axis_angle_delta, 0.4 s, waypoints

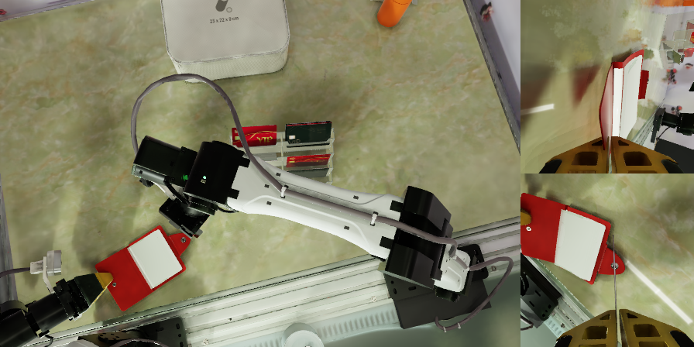R 213 138 128, -16 41 -90, 60 -68 -41, 0. L 138 332 31, 31 -83 -47, 16 -44 88, 1. Camera 144 17 808, 16 -4 -99, -23 -97 0

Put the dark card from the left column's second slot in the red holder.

right position: -2.3 5.8 0.0; rotation: 0.53 0.65 -0.54 25.6; gripper: 0.0
left position: -0.1 0.0 0.1; rotation: -0.22 0.47 0.85 0.3; gripper: 0.0
